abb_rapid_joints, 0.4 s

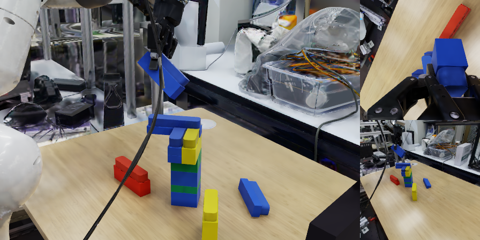R joints 40 34 -4 -61 2 68 87, 468 362 309, -37 -29 -88, 69 55 -47, 32. Camera 17 -595 597, 44 82 -38, 88 -47 0
MoveAbsJ [40.2,34.3,-3.8,-60.8,1.8,68.0,87.2], vmax, fine, tool0;
g_MoveTo 32.0;

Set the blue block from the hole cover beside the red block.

MoveAbsJ [54.3,39.5,-4.5,-64.9,-5.8,79.6,113.8], vmax, fine, tool0;
g_MoveTo 0.0;
